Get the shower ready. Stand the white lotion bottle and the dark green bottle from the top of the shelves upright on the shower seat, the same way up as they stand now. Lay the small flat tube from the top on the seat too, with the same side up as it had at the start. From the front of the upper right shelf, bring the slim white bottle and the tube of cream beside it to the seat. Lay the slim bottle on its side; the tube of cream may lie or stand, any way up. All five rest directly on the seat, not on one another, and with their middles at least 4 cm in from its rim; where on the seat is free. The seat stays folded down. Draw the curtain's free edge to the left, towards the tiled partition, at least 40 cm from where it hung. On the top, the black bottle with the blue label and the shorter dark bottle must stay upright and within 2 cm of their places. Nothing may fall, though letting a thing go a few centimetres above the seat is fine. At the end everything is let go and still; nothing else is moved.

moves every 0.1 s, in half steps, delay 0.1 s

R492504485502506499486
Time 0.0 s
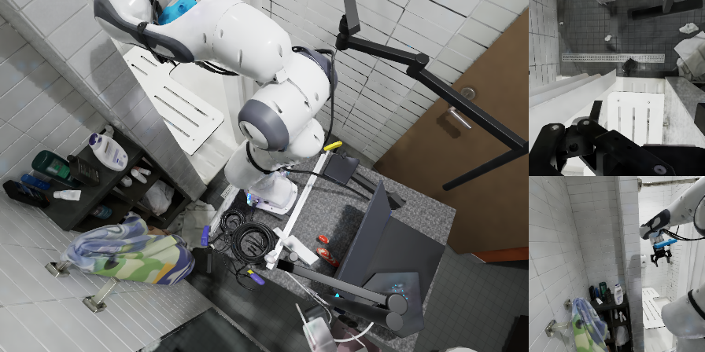C571 R443684409523597506439520423089e517621325

R484508469504510499486
R462520427509522498486
R442530386514532498500
R422542350520534496500
R413546334526532496500
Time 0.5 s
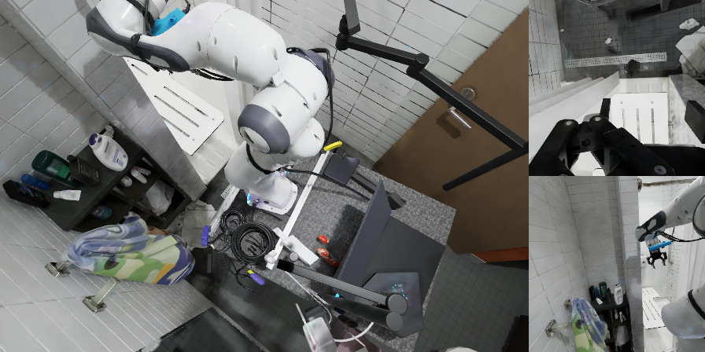C571 R437687401526596508432524430074e516621324

R406550335530520495500
R400552343533510498500
R383558360531500502500
R368562376528494505500
R351568399522498510500
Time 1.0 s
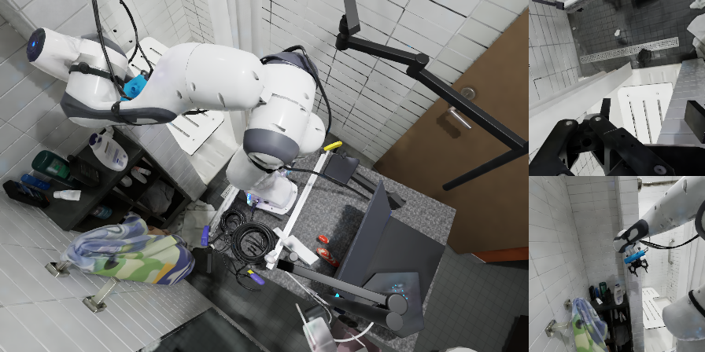C571 R418696371530592525428539442074e511621321

R337570420519502513500
R321568447514518519500
R307566462510530526500
R304564480506548534500
R306564491506560540500
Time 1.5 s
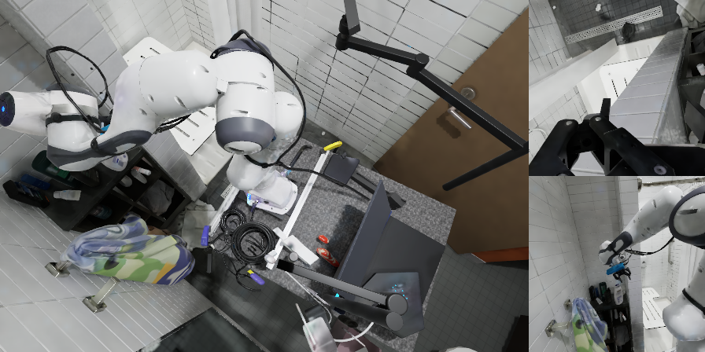C571 R390710355520592534420535452074e494620327

R320558501507568542500
R333554503510572545500
R351544503510568542500
R367536500511564540500
R397522500509548532500
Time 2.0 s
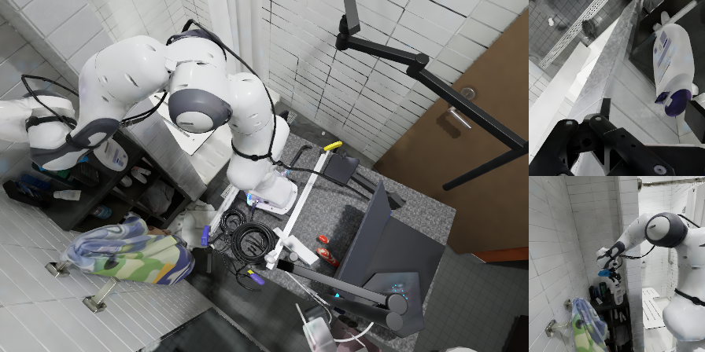C571 R361722355509594531401513492074e471625340

R422512502507536523500
R450500504506522513500
R467492508505512509500
R478488508505506506500
R485488508507504505500
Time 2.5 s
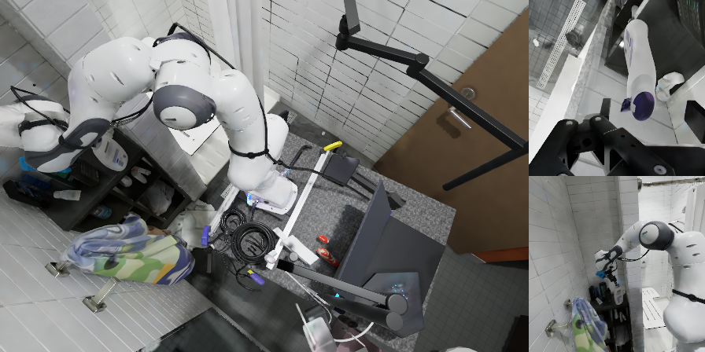C571 R351726354505595531401502510074e463629343

R487490506507502505500
R487490506505502503500
R490492504
R493494504
R497498503
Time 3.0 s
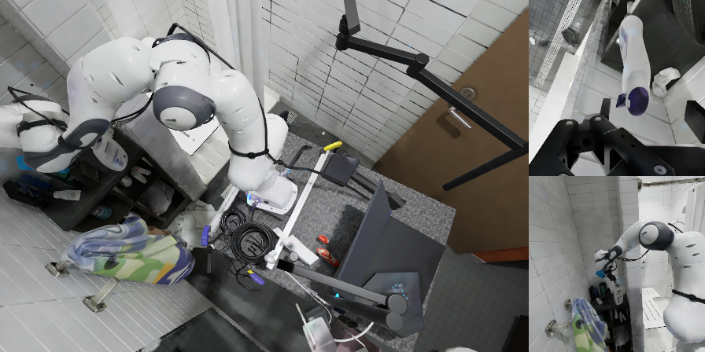C571 R350725355504594533401500511074e462629343

hold
hold
hold
hold
hold
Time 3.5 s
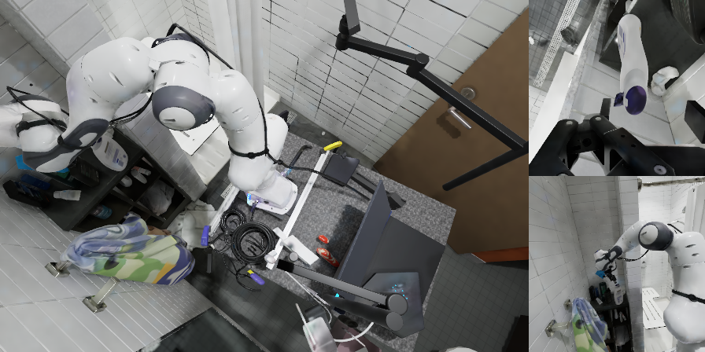C571 R349725355504594534401500511074e462629343

hold
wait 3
R502516506
R504530510500498500500
R507558520
R510580526500494503500
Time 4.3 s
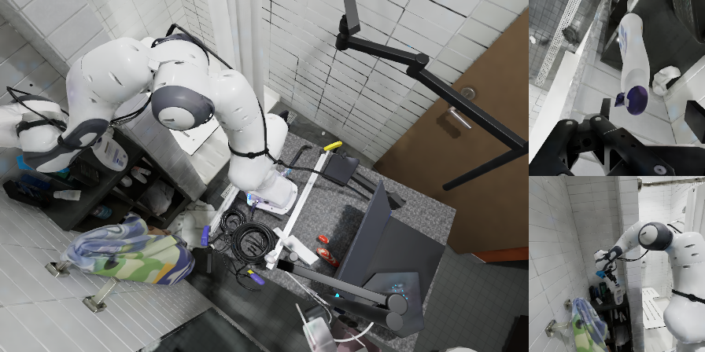C571 R350726356505594534401501511074e461630344

R509592529500494503500
R512592529
R512582526
R510574523
R509560519
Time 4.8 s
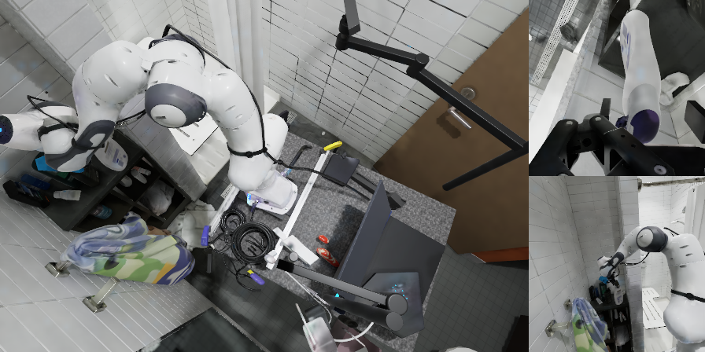C571 R350741361505594535400502509074e458632346

R507550517
R506532510498500504460
R507518505498500504460
R507508502498498504460
R506502500498498504460
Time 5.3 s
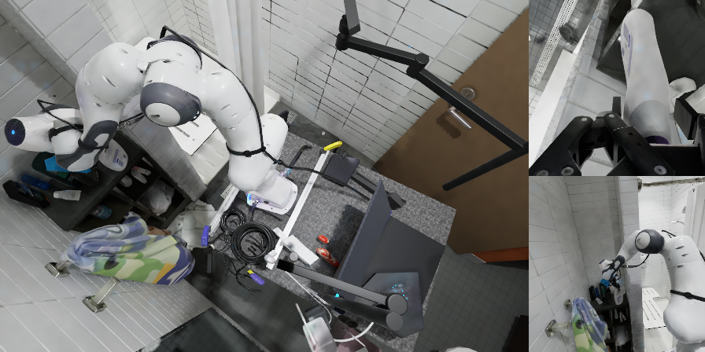C571 R350748363505594535400502509040e455634348

R506502500498498504460
R508504501498498504466
R508504501498498504466
R508502501500500503466
R506502500
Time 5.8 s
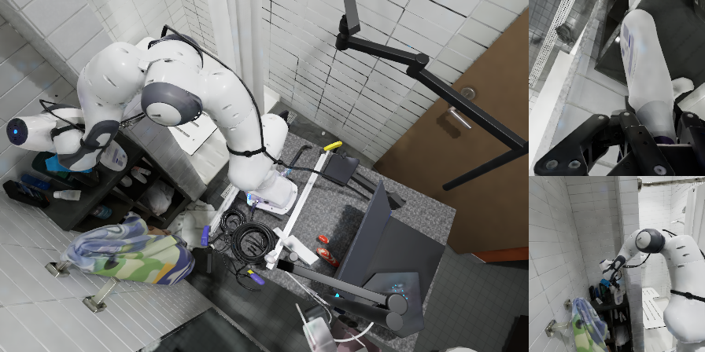C571 R351748363503594534400500509034e456634348

R506502500
R503502500
R503502500
R503490500
R503478500
R503458500
R503438500
R503430500
R502424499
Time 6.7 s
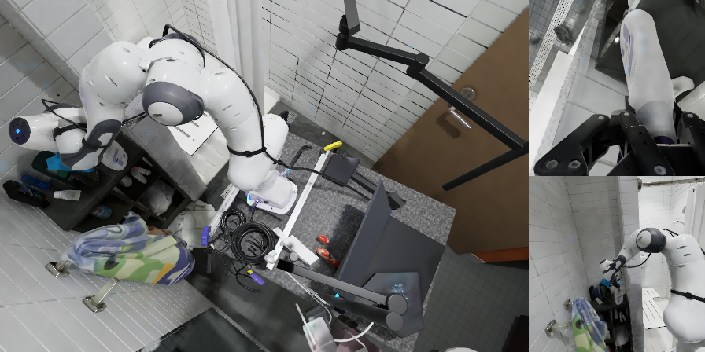C571 R351747364502594535400499509034e457633348

R500432494
R501444492
R499454490
R499460490495498497490
R499462490495498497490
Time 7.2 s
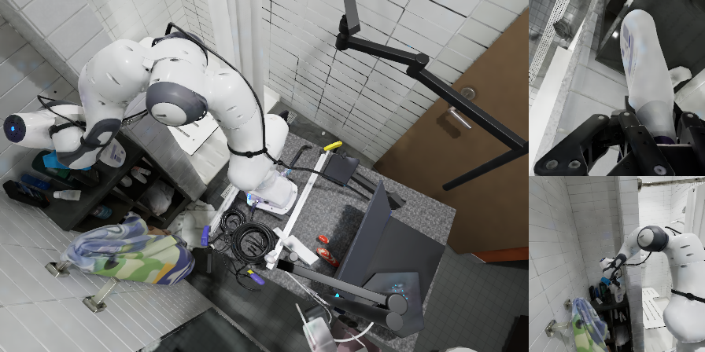C571 R351743365502593536400498509034e459631347

R499462490495498497490
R496464493
R495470494
R493484498
R494498500
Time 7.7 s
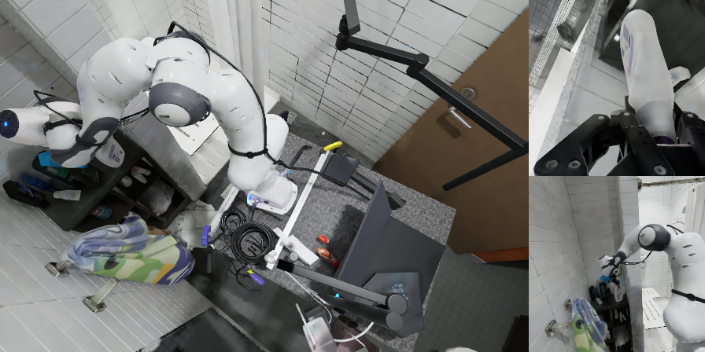C571 R352737363503594534400500509034e461630346

R496508501
R497510500
R497510500
R497510500
R496508501
R496506501
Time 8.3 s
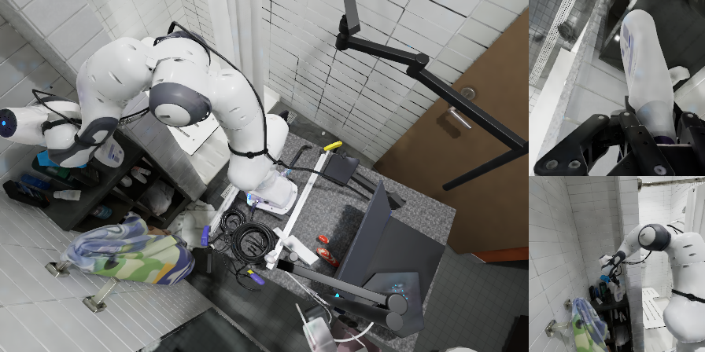C571 R352738363503594534400500508034e461630346

R496502501
R494498502
R496498501
R496498501
hold
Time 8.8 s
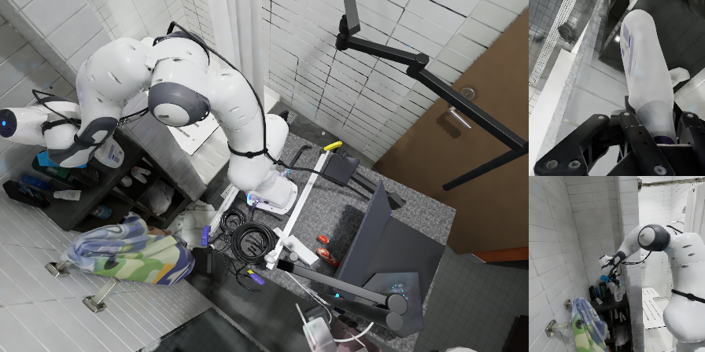C571 R351738363503594534400500509034e461630346

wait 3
R513502491500496500490
R528502481500492500490
R571504456497482500490
R613506435497472500490
R658510431499466498490
R689510443502464499490
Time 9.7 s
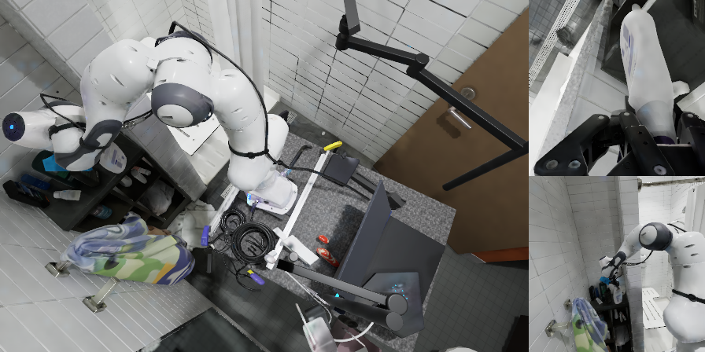C571 R358742356500595530400501498034e467627343

R705518485504466499490
R709526527506468500490
R700536577507472502490
R688540612504474502490
R668540640501476502490
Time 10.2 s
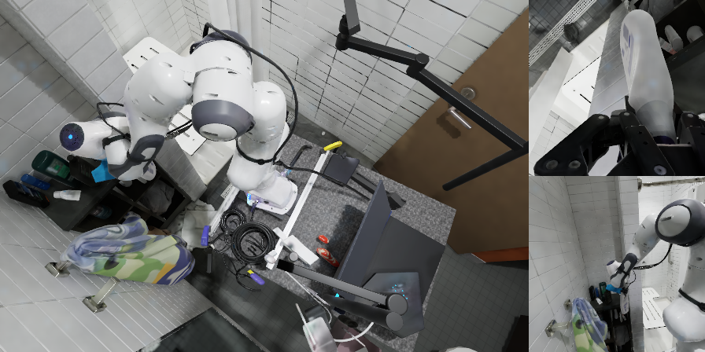C571 R385747356496595530402503479034e486620333

R650538650498478501490
R630536657497476503490
R616534659497474503490
R597534662500472503490
R581534666501470504490
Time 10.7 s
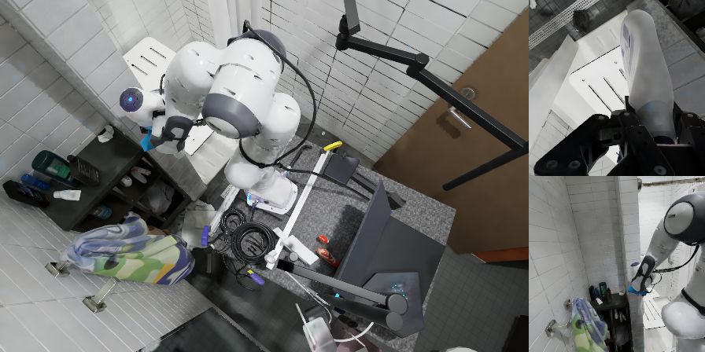C571 R409755386492596526406502465034e495619334

R556542667504470505490
R535552671504468505490
R508564673504472502490
R485574678506474500490
R462588675506482500490
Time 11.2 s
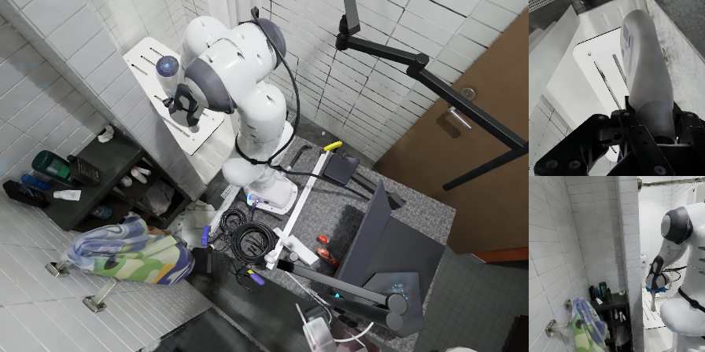C571 R420761419485595526414500449034e489621349

R446598669504486502490
R436612660501490502490
R430620654500492503490
R425630642501490504490
R423634637500490506490
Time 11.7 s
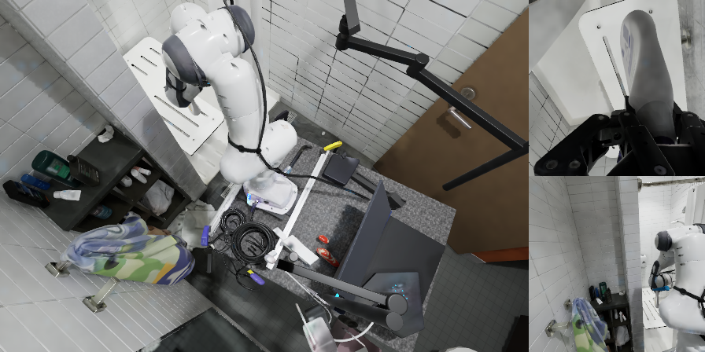C571 R413780453484595527418503442034e472639377

R421642628500488506490
R421648622498486507490
R426654616498484507490
R429660610498484507490
R435664599500486506490
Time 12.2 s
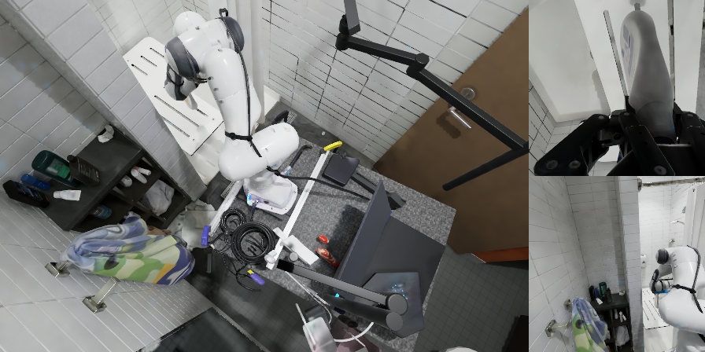C571 R403804473481595526423502436034e465663396

R437664589500486506490
R443660574498488507490
R446656563498490507490
R457640551498494507490
R465626542498496507490
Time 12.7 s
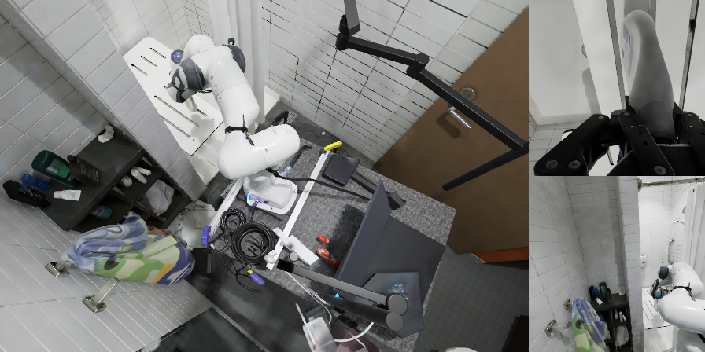C571 R395833487479595523429501430034e463697406

R473604529499498508490
R477586520499500508490
R482568513500502506490
R483558507
R483546505
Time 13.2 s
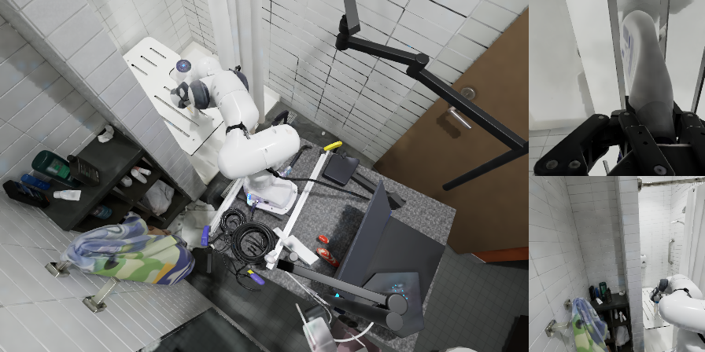C571 R394851491477595523430500429034e464722404

R480536502
R479524497
R479514494
R481506493
R482502492
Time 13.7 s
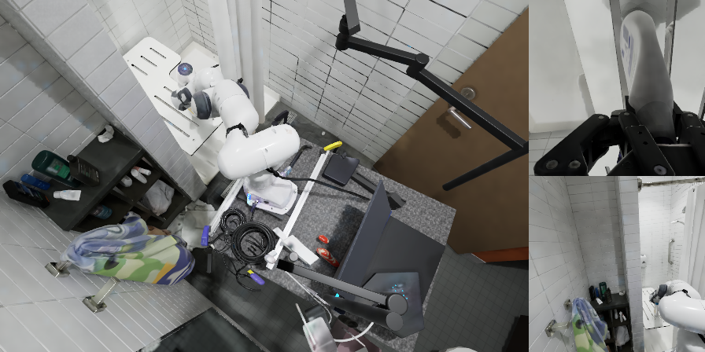C571 R393857493477594524429501430034e464732400

R484500490
R486502491
R491502492
R496504495
hold
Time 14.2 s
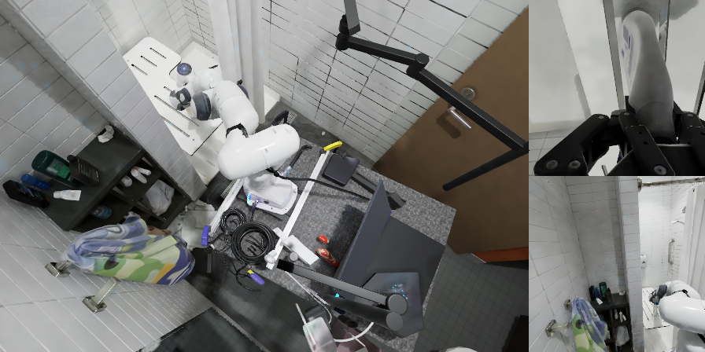C571 R391857492476594523429499429034e464733399

hold
hold
hold
hold
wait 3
R502500499500500500523
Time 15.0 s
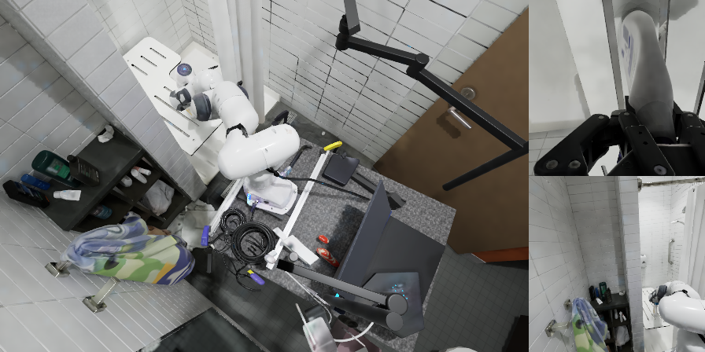C571 R391857492476594523429499429034e464733399

R502498499500500500522
R502498499500500500523
R502498499500500500516
R505494493
R508490488
